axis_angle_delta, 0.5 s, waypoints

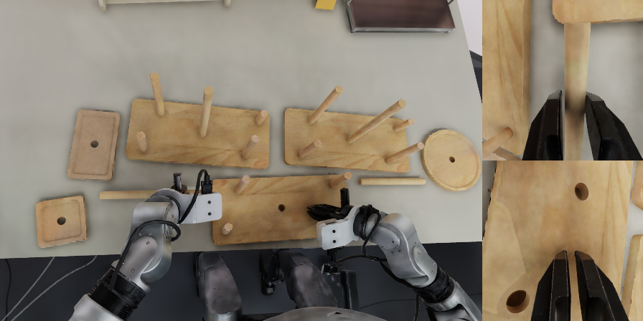R 230 -61 26, 31 56 -77, 85 19 48, 5. L 255 213 45, 40 -20 -90, -92 -8 -39, 14. Camera 146 204 704, 26 -15 -95, 0 -99 16

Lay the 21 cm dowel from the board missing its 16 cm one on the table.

right position: -0.1 -0.1 -0.2; rotation: -0.55 0.80 0.25 0.2; gripper: 0.5
left position: -0.4 1.6 -0.8; rotation: 1.00 0.01 0.04 5.3; gripper: 0.0
